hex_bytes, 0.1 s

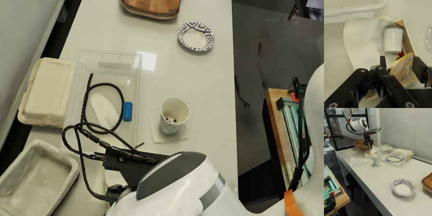R 43 625 100, 5 94 35, 99 -1 -12, 45. Camera 751, 14 88 46, 99 -15 0

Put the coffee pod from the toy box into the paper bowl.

80A80487280F8027F57DB
